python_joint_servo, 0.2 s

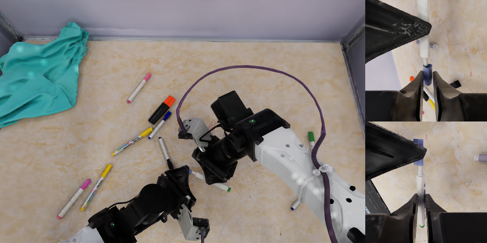R joints 28 108 81 -57 -32 -30, 267 -79 86, -19 53 -83, 81 -39 -43, 12. L joints -53 93 37 25 2 74, 276 -20 80, 48 -71 -52, -53 23 -81, 11. Camera 163 -17 747, 36 1 -93, 1 -100 -1
right.servo_j([0.485, 1.878, 1.413, -1.002, -0.563, -0.524])
right.gripper.move(0.012)
left.servo_j([-0.928, 1.619, 0.638, 0.444, 0.027, 1.285])
left.gripper.move(0.011)

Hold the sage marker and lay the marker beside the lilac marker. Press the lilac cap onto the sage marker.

right.servo_j([0.485, 1.869, 1.399, -0.983, -0.565, -0.516])
right.gripper.move(0.000)
left.servo_j([-0.946, 1.642, 0.662, 0.454, 0.018, 1.259])
left.gripper.move(0.000)
